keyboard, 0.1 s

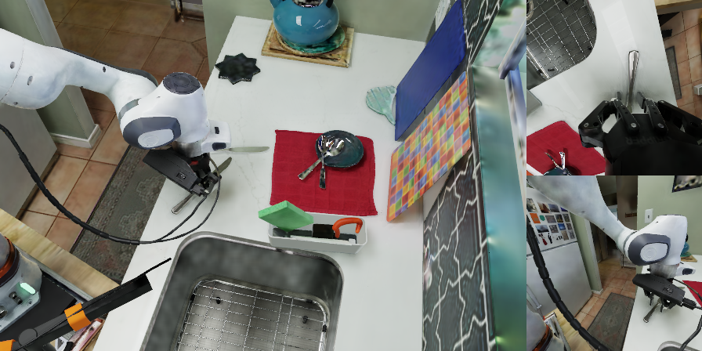R -147 946 664, 1 100 -2, -80 2 60, 41. Camera 958, 1 80 60, 100 -1 0

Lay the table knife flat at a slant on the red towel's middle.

> d2 r3 x1
